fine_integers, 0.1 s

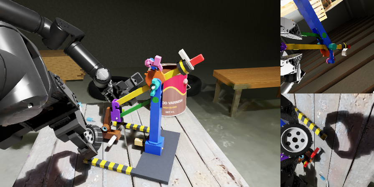R 371 -94 107, 27 52 -81, -31 84 44, 78. L 500 39 180, 17 -90 40, -53 26 81, 34. Camera 424 -588 467, 16 90 -41, 99 -17 0
37053,-9431,10703,-3277,26777,7202,7776,49955,3857,18045,11684,-1828,6007,3389

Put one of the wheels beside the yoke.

41476,-8634,9430,-4298,24962,7285,3683,49968,3863,18049,11688,-1834,6020,3440
